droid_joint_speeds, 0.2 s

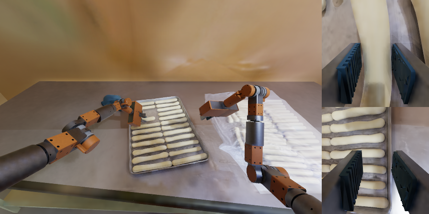R joints 145 -86 -87 -83 19 113 -2, 603 -248 220, 41 27 -87, 19 -96 -21, 28. L joints -150 -101 129 -13 -53 41 91, 776 132 41, 41 -42 -81, -88 3 -47, 28. Torso joints 261. Base. Camera 57 0 735, 78 1 -63, 0 -100 0

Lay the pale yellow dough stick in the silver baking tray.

[0.05, 0.00, 0.00, 0.00, 0.00, 0.07, 0.01, 0.69, 0.00, 0.00, 0.00, 0.01, 0.01, 0.01, 0.00, 0.69, -0.017, 0.000, 0.000, 0.00]
